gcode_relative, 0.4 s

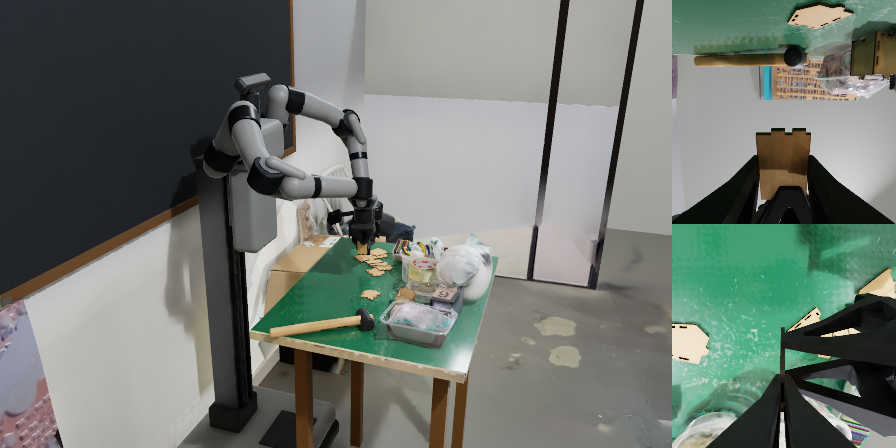R 362 -2 146, -7 30 -95, -23 92 31, 2. L 353 15 122, 23 -92 -31, 97 24 0, 30. Camera 873 -1652 832, -32 88 -34, 94 34 0

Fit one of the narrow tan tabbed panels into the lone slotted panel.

T1 G91 G1 X0.7 Y0.2 Z0.1 A0.0 B-0.1 C0.1 S0.0
T2 G91 G1 X0.0 Y0.0 Z0.0 A0.0 B0.0 C0.0 S45.9
